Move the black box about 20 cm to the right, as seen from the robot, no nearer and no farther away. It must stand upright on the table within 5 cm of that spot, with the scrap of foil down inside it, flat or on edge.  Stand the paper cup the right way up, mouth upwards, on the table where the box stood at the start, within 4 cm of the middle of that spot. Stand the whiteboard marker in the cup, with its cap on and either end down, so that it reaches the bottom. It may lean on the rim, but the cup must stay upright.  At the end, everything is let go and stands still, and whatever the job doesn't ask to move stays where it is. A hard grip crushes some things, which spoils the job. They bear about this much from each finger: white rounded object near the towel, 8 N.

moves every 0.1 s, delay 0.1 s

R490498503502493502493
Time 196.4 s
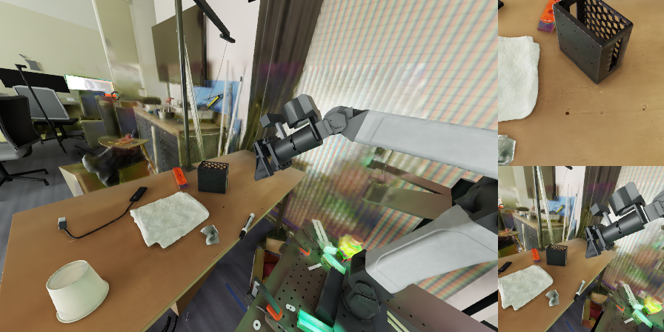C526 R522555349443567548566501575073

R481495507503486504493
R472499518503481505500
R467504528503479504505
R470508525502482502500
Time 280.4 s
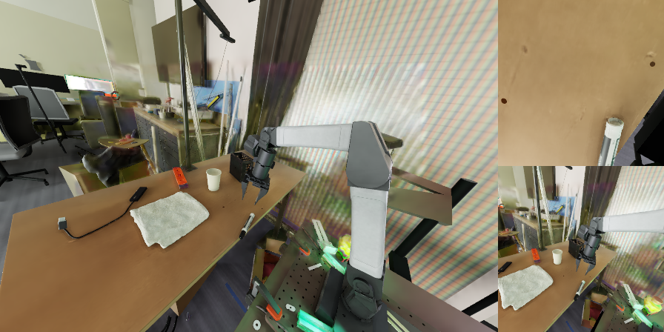C526 R515587352484599503596516476043

R509507486486507498500
R508507487488506498500
R508508488489506498500
R508509489489506498500
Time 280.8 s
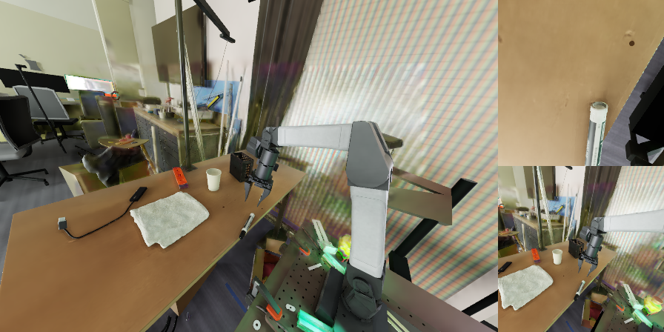C526 R517586350485599496594514470044

R508510489489505498500
R508511490490504498500
R507511490491504498500
R505511491492503498500
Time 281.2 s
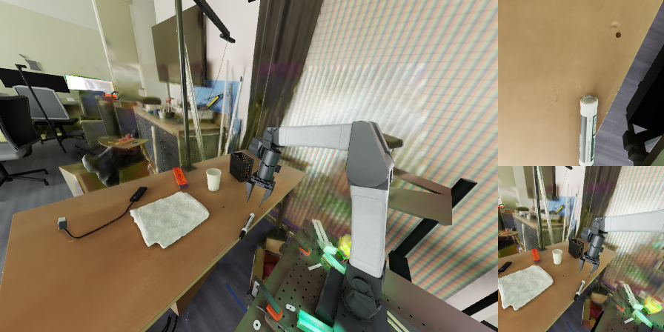C526 R519586349485599492593511465044

R504511493493502498500
R503510494494502499500
R503510495495502499500
R503510495495502499500
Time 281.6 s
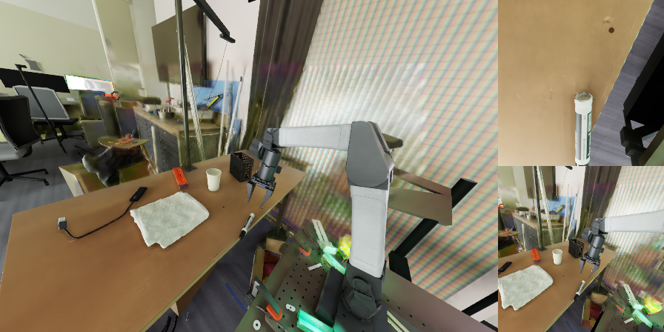C526 R520586348486598490593510465044

R502509496496501499500
R500506499
R499505500
R499504500
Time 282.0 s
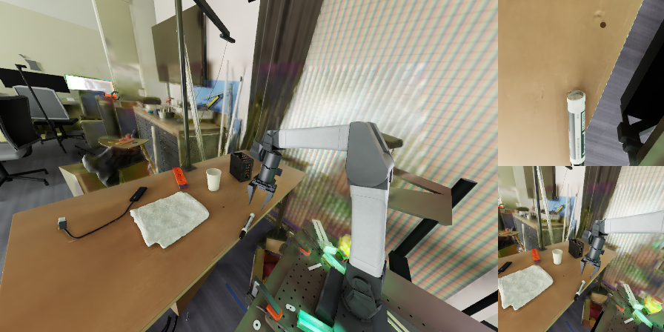C526 R520588347486598487593508463044

R499503500
hold
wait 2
R496508510503499502500
R492515518505498504500
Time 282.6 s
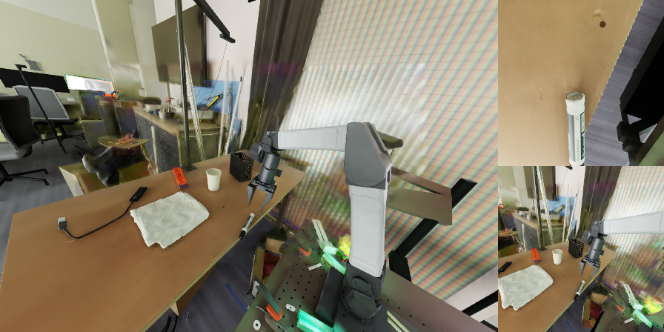C526 R520589347486598486593508463044

R494526521504499503493
R497531521502499502493
R499531517501499501494
R499523514
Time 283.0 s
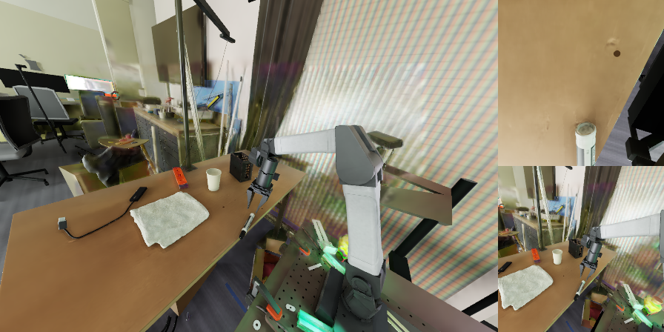C526 R519598352485598487592509461038

R499517509502498501500
R499513505
R500512503501498501500
R501512502
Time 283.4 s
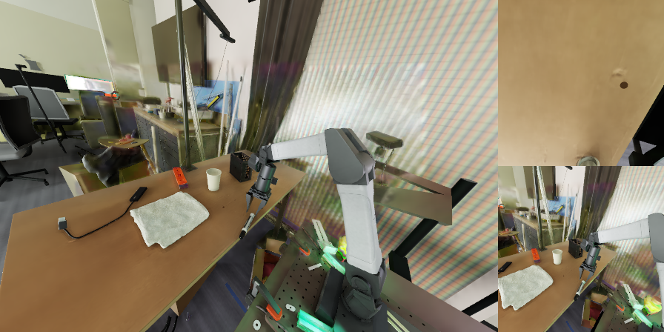C526 R519603354485598487592509461035

R501509502
R501507501501498500500
R501507501
R501508500500498500500
